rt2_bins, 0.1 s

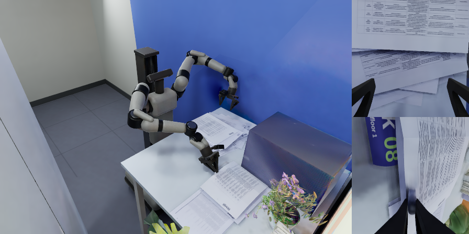R 615 -80 57, 66 3 -75, 75 3 66, 8. L 302 354 125, 2 -42 -91, -100 -4 -1, 87. Base. Camera 1098 -743 933, -64 52 -56, 64 77 0

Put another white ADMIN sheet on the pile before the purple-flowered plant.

0 130 127 119 128 132 127 147 128 128 128 128 128 128 1 128 128 128
